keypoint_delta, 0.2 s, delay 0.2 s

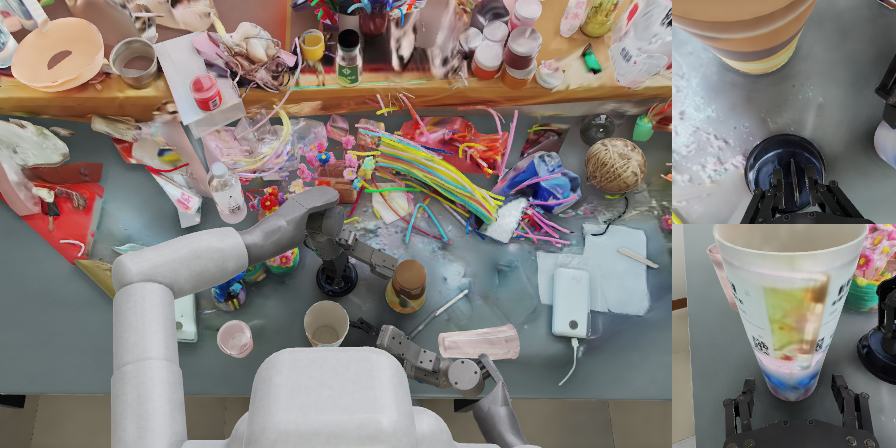R 15 1269 237, -88 33 34, 36 0 93, 72. L 10 1276 375, 17 98 -14, -33 -8 -94, 22. Camera 1315, 0 93 36, 100 0 0

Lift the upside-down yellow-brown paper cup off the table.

R515485494498501495501501504 L499492500501499504498499495
